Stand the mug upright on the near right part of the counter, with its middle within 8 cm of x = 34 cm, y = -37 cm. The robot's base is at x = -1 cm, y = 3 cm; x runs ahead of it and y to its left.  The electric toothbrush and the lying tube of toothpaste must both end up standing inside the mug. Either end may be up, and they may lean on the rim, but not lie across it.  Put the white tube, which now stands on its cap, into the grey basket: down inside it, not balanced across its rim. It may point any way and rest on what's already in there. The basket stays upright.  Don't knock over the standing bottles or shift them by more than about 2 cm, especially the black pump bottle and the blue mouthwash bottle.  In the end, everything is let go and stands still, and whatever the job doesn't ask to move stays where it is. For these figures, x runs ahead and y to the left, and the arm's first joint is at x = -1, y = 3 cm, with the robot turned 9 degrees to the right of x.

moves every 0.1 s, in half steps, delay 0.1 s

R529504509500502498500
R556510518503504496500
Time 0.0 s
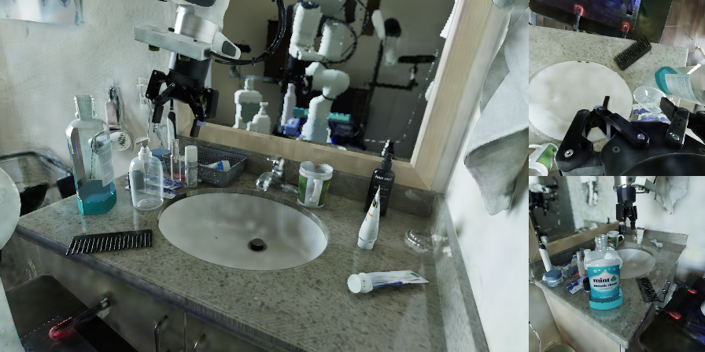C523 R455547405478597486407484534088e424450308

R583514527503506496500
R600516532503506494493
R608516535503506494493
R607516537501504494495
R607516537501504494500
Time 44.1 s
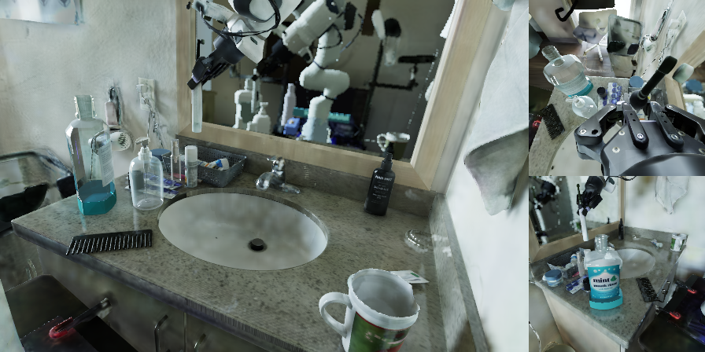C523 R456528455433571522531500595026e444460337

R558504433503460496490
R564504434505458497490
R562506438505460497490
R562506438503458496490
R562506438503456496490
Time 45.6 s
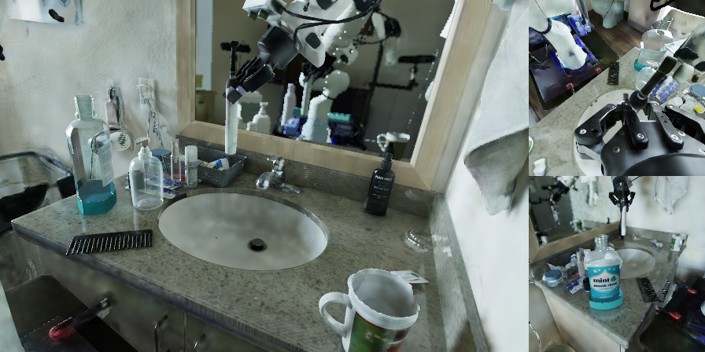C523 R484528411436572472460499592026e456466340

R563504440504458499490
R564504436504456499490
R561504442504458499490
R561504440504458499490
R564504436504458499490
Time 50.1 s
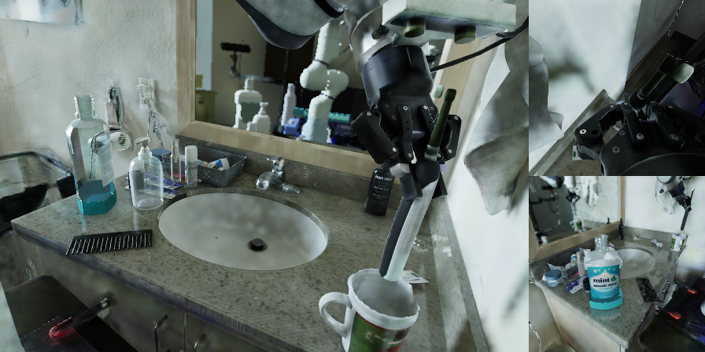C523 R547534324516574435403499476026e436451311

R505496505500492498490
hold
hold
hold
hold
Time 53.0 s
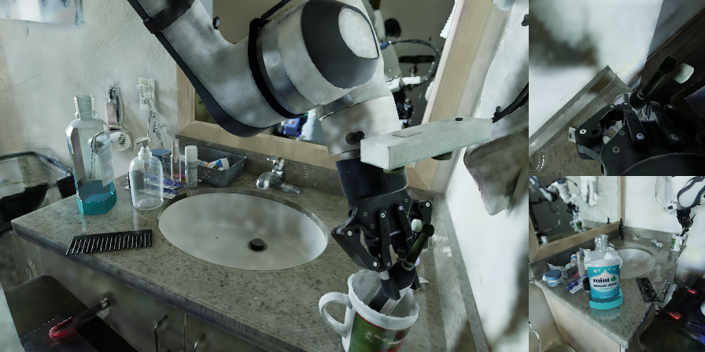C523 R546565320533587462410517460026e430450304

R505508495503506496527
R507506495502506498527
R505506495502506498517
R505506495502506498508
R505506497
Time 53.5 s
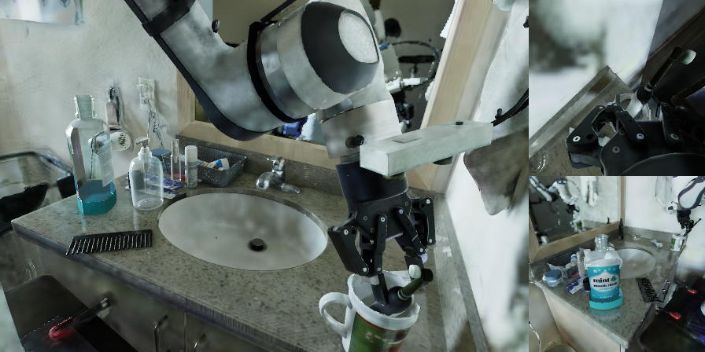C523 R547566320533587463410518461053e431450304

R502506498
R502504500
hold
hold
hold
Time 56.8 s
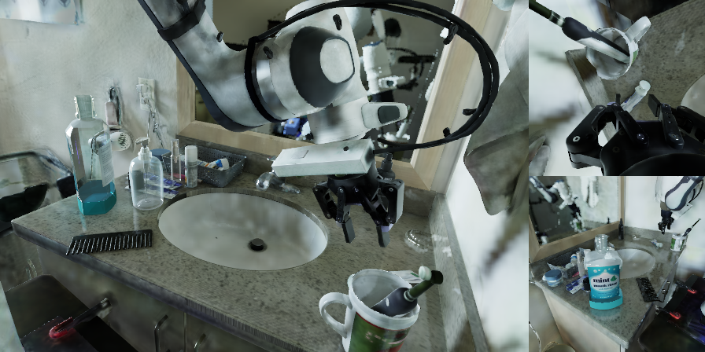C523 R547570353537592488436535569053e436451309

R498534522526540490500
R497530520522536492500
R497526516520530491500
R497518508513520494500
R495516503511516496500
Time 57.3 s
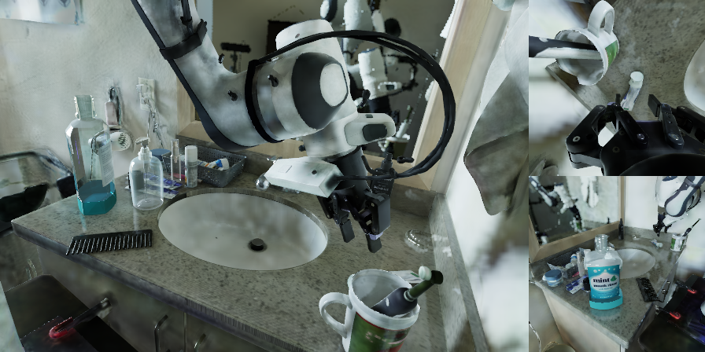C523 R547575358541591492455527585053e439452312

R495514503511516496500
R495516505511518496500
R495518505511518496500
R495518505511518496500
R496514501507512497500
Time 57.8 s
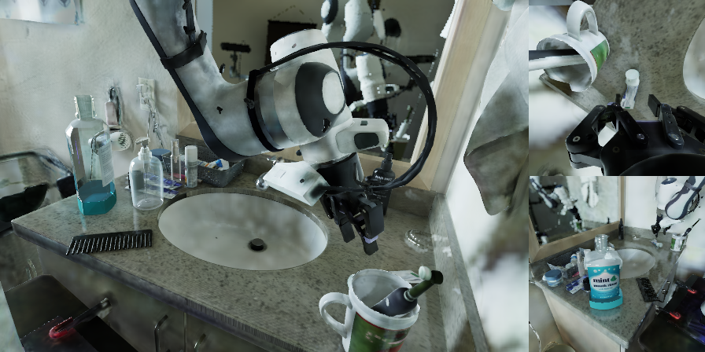C523 R548577360543590494465523591053e441452313

R494510497504506499500
R495506495
R497504495
R495502493
R495502493
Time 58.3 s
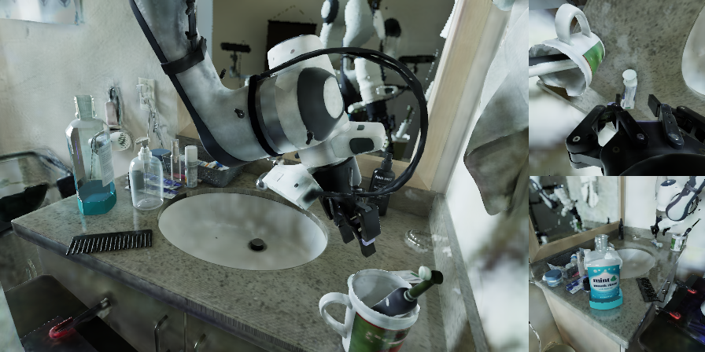C523 R548578360543590494468521592053e442453313

R495502495
R495502495
R494502497
R496500499
hold
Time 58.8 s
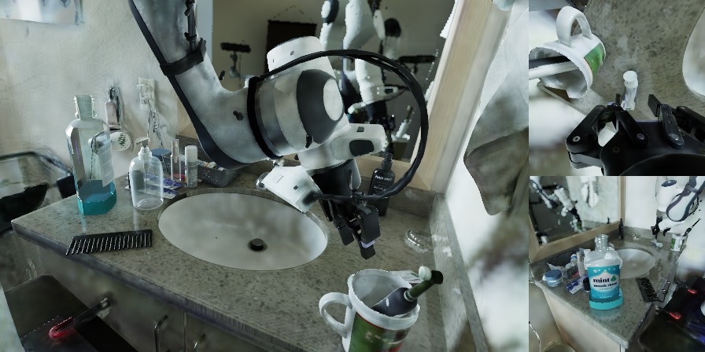C523 R547579360543590494468521593053e442453313

hold
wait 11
R511526498502500502500
R525552498506498503500
R535570498506498503500
R543584497506498503500
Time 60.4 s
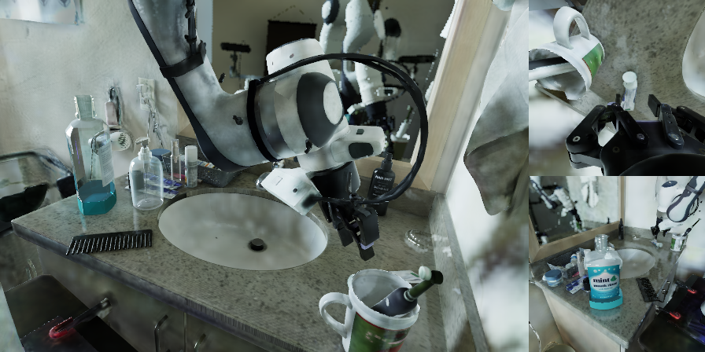C523 R548582359543590496468519593053e445454314

R547580500
R548572504
R545560508
R543550508
R537540509
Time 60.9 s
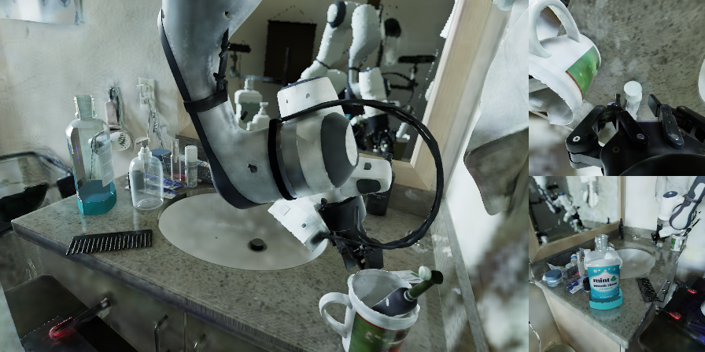C523 R552593358542591498467517593053e454457318

R533532508
R527522509500500500460
R523516508500500500460
R521512508500498498460
R519510507500498498462
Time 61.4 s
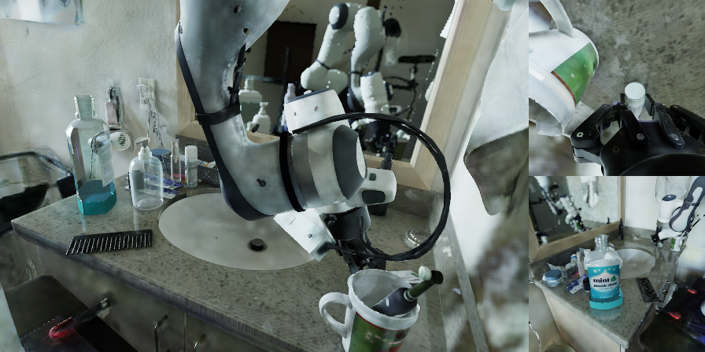C523 R554595358542591498467517593033e458459319

R517512507500500500468
R515512507498500500468
R509512506498500500468
R504512503
R498510502
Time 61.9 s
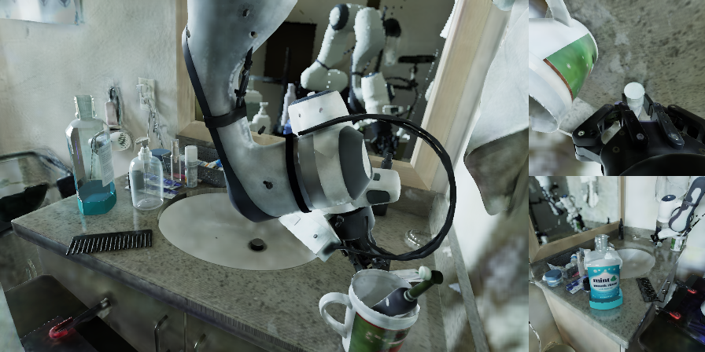C523 R556595359543590498467518593033e459460320

R498510500
R498510500
R487474504
R479438506
R468404509
R457374503
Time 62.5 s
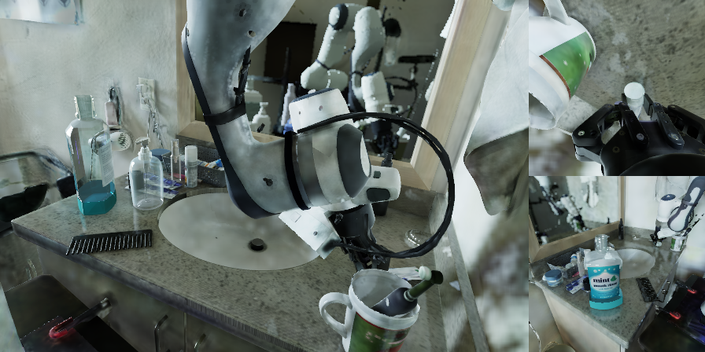C523 R556592362542591499468516593033e456459319

R455392490
R455424480
R460460475
R466482476495498505490
R471490479497498506490
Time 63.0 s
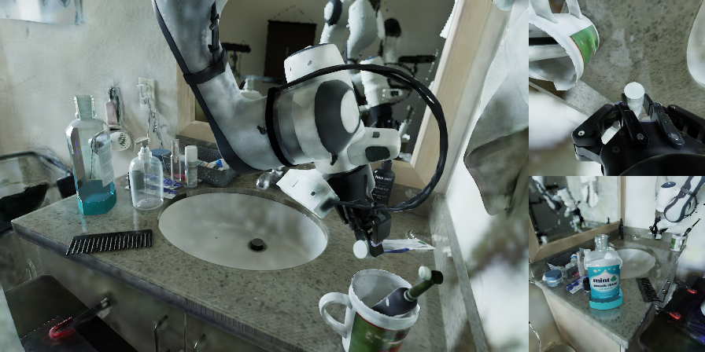C523 R554580363544590499468517593033e447455316

R475488481
R480486484
R486486487
R493488493
R499494496
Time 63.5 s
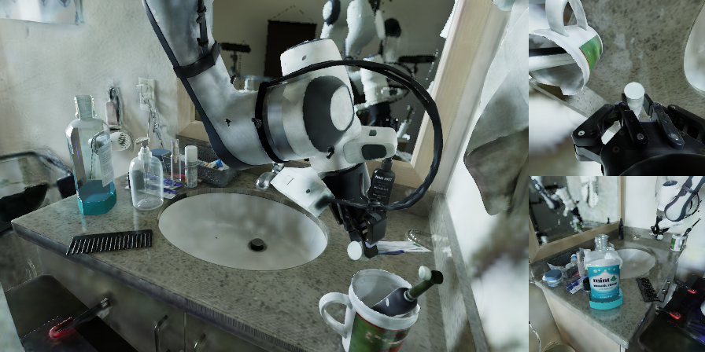C523 R550579361542591498467517593033e445454314

R502500500
R504504503
R504506503
R504504503
R504504503
R504504503
R504504503
R504504503
R506504503
R506502503
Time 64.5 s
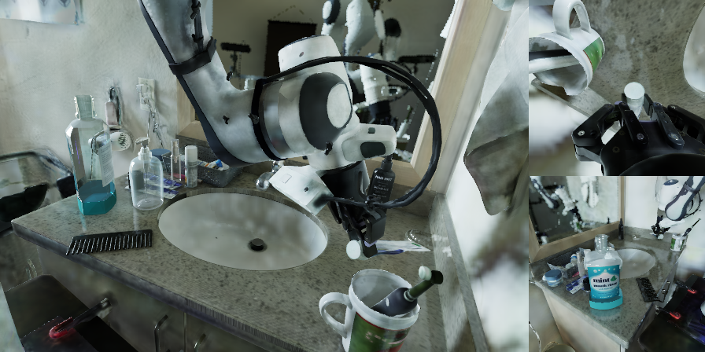C523 R550579360541591498467517593033e444453314

R506500503
R505498505
R506498503
R504498503
R504500503
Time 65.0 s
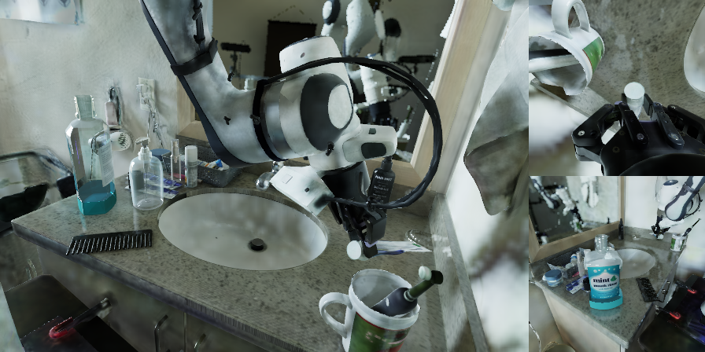C523 R550579360542591498467517593033e444453314

hold
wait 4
R494480501490488500490
R489460502479476502490
R484442499469466505490
R478428498462462508490
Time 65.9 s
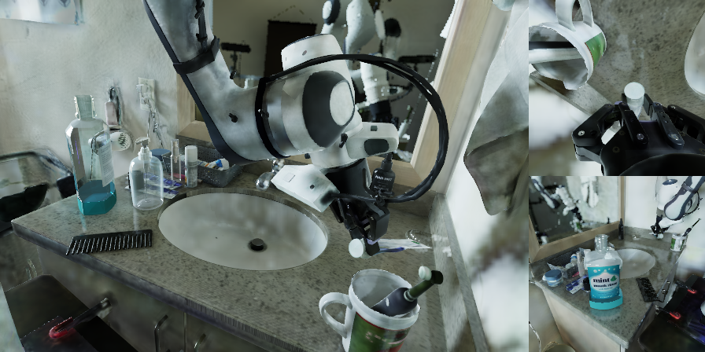C523 R551576361541591496459523588033e443453314

R472422495460460507490
R470422495460460507490
R471424493460460507490
R471428491462460510490
R471430491462460510490
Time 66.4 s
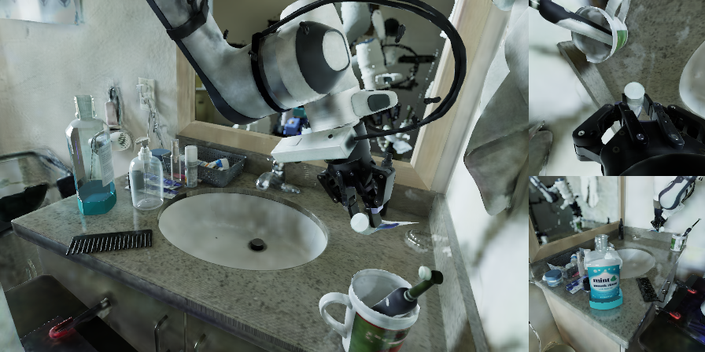C523 R549565362541590486440538570033e437452312

R473430491462460510490
R473432491460460509490
R475432490460460509490
R478432488460458507490
R480432484458458507490
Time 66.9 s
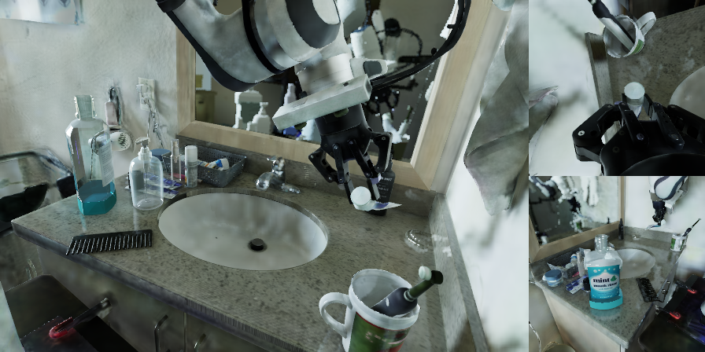C523 R545553362540588475422547540033e431451310

R483432481459458505490
R483434479459458505490
R486436477459458505490
R486436473459458505490
R487438469459460505490
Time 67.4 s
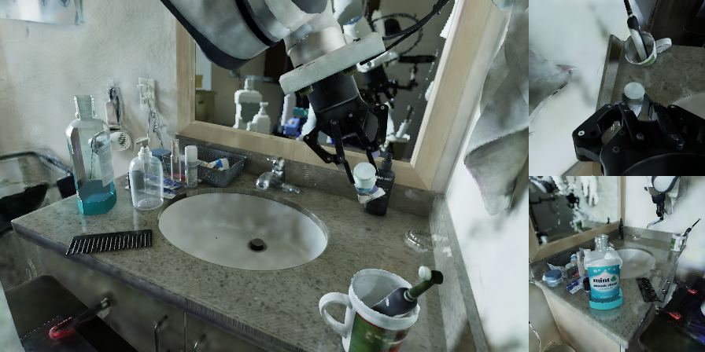C523 R543544360545583466413550507033e427450308

R489440468459460505490
R490444464459460505490
R490448462459458505490
R491454456459458505490
R490460452458458507490
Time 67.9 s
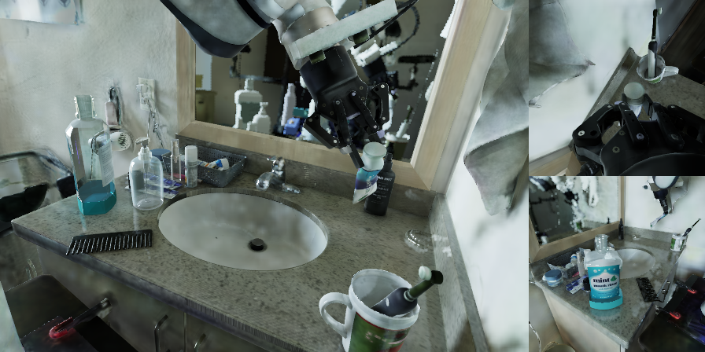C523 R543535356551576460414544474033e423450306

R490468443458458507490
R493472438459458505490
R496478430461458505490
R496484428461458505490
R499488427462458506490
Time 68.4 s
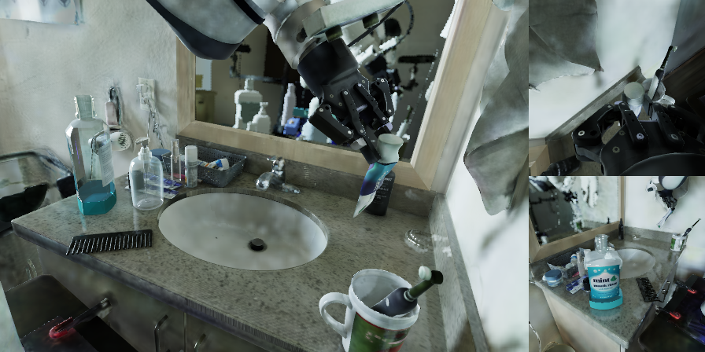C523 R544531347558568455423529444033e419450302

R500492429464456506490
R502494431466458506490
R501496437471462505490
R499496447475466504490
R494496462483476503490
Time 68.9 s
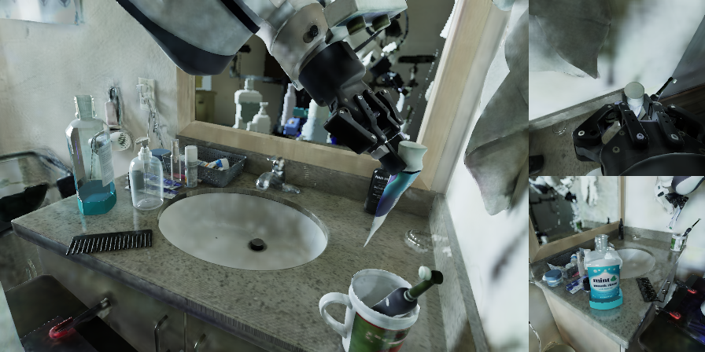C523 R546531337565561456437512424033e414451297

R493496468486480502490
R495494473487482502490
R497494471488482500490
R497496469488482500490
R497496469488482500490
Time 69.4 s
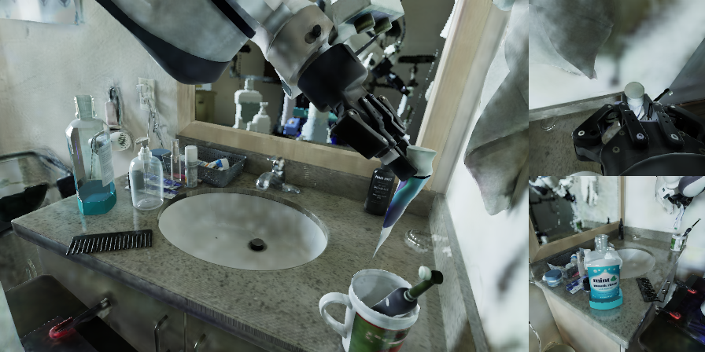C523 R547530333568559457443505418033e412451295

R497496471489482502490
R496496477492484501490
R495496483494488501490
R492496486496492499490
R494496489498494500490
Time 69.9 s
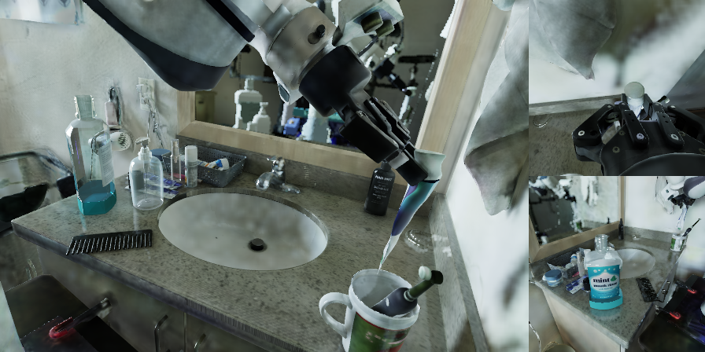C523 R547530330570558458448500414033e410452294

R493496491498494498490
R493496491498494498490
R493498491
R493498493
R497498495
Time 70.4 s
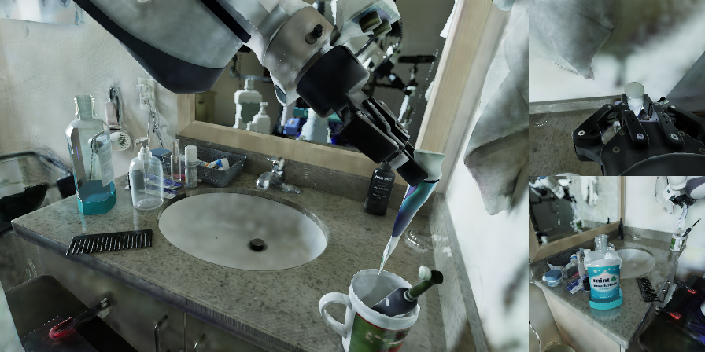C523 R547530329571557459450500413033e409452293

hold
hold
hold
hold
hold
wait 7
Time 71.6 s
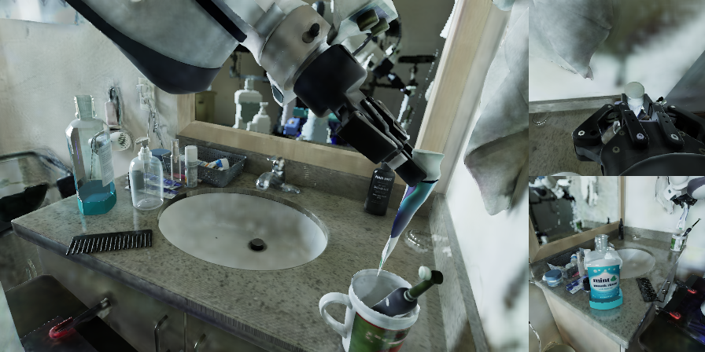C523 R546530329571557459451500413033e408453292

hold
R504498503
R504498503
R502528500
R500558500
R498582500
R494600499
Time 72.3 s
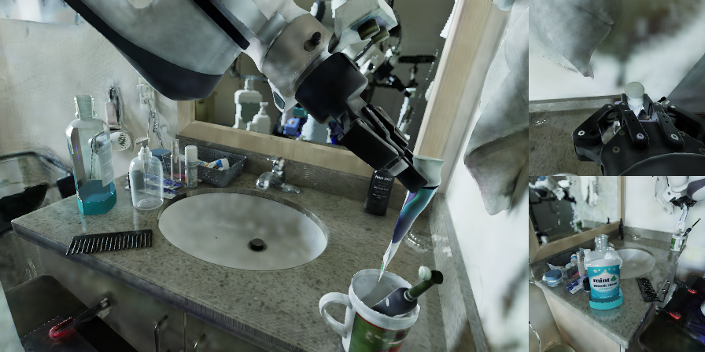C523 R547535329572556459451499413033e411452294

R490604500
R490596500
R490570500
R492558501
R494548499
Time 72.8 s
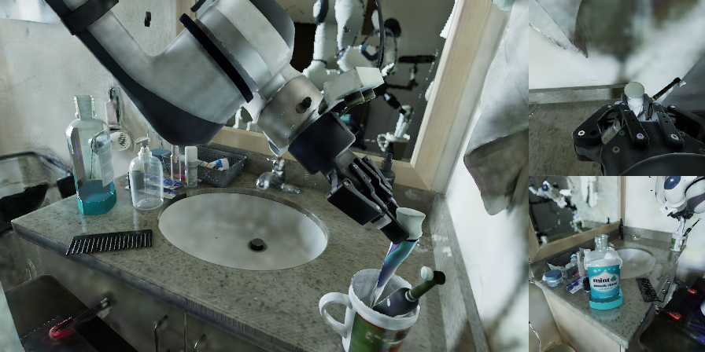C523 R547551329571557459451498413033e419450299

R494544499
R494540497
R492534497
R492528497
R492524497
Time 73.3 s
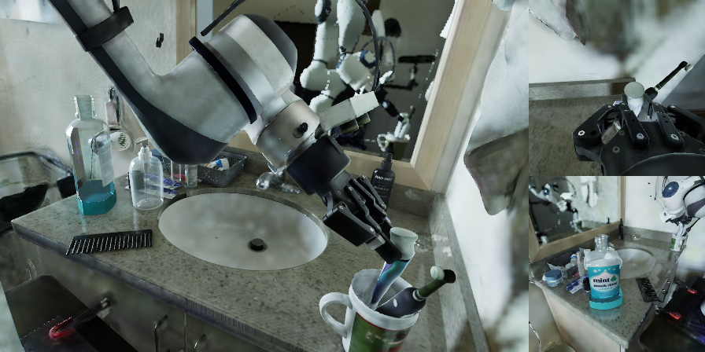C523 R547558329571557459451498413033e423450302

R495524495
R495524495
R495522495
R493516495504502499530
R493508495504502499530
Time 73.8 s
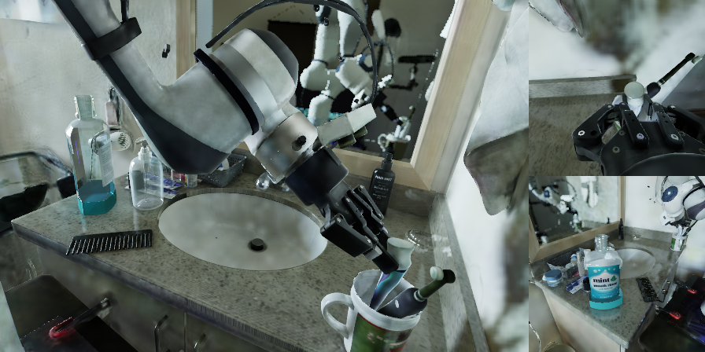C523 R547561329571557459451499413033e425450303

R495504495502502498530
R494502497502502498520
R494502499502502498510
R494502499
R494502499
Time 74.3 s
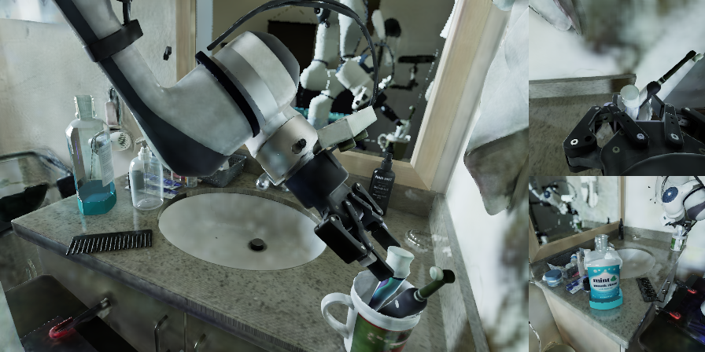C523 R547562329571557459451499413062e426450304

R494500499
R494500499
R496498499
R496496501
R498496502
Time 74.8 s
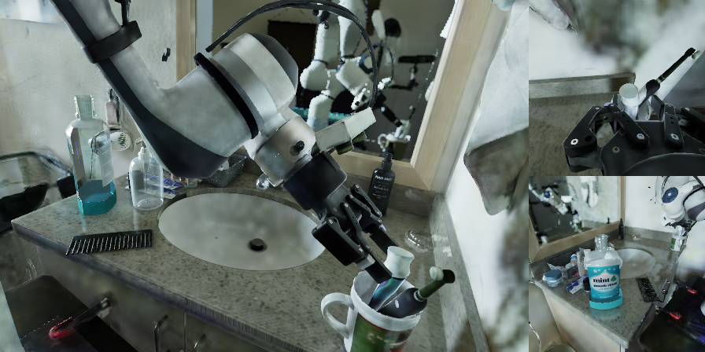C523 R546562329571557459450500413062e426450304

R498496502
R498496502
R498496502
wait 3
R471464517500500500513
R444430533500500500513
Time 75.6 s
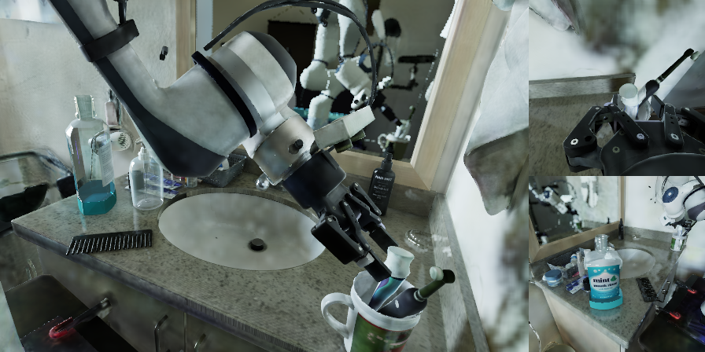C523 R546561330571557460450501413065e422450302

R417398544498500500523
R401378546498500500514
R420408527498500502513
R446446505
R471482489495500505500
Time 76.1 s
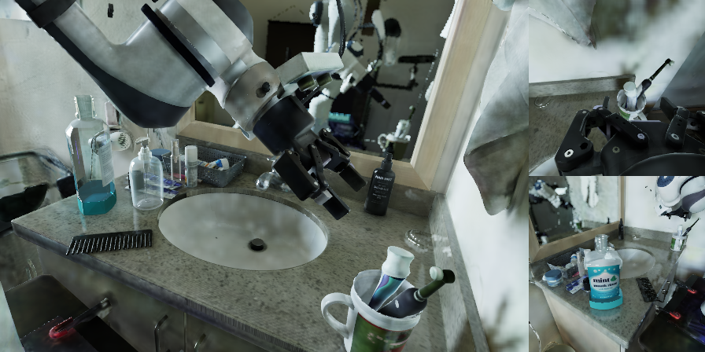C523 R533544339573556461451503413088e410452294

R486502487495502507500
R493508493495502507500
R497506495497502508500
hold
hold
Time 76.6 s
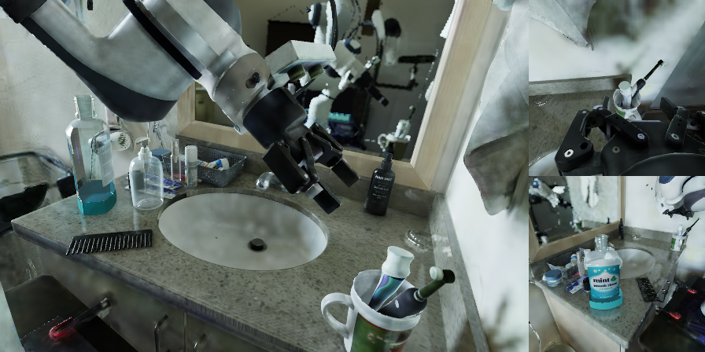C523 R531544337572557460451501413088e406453292

hold
R504498503
R506498503
R506498503
R504500501
